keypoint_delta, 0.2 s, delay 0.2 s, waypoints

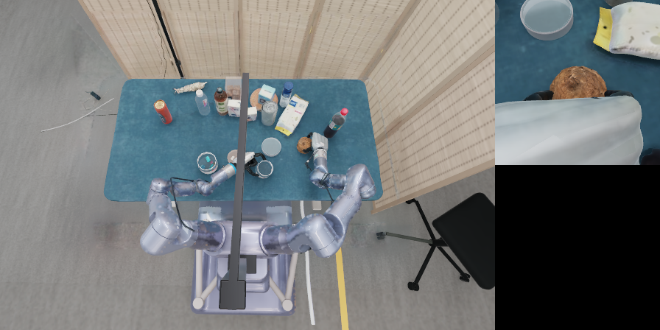R 302 1179 500, -58 79 20, 33 0 94, 55, tips -13 91 121, -24 136 140, -27 79 86, -39 82 70, -56 79 65. L 69 1173 374, 85 33 -40, 43 -3 90, 76, tips 12 84 128, 27 149 139, 30 80 88, 41 82 68, 57 79 64. Camera 1213, 0 95 31, 100 0 0

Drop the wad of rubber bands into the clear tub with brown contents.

R500500500506500516493500482t500500500i500500500 L502505499510502519487503476t501493505i499509498
